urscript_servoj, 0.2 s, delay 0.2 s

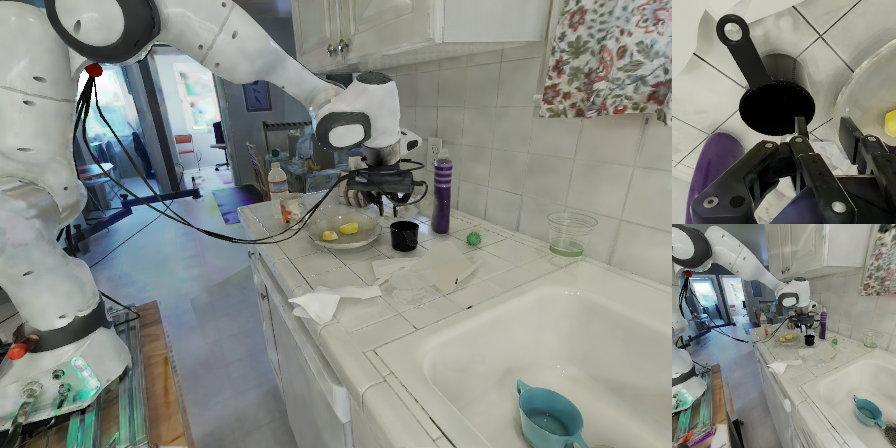R joints -22 23 12 -106 22 142 -64, 699 -83 320, 32 24 -92, -61 79 0, 32. Camera 172 -698 614, 47 80 -37, 84 -53 -7
servoj([-0.3756, 0.4083, 0.2088, -1.8425, 0.3767, 2.4822, -1.1094])
rq_move(162)

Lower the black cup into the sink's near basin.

servoj([-0.2831, 0.4897, 0.1380, -1.7516, 0.2527, 2.4310, -0.9793])
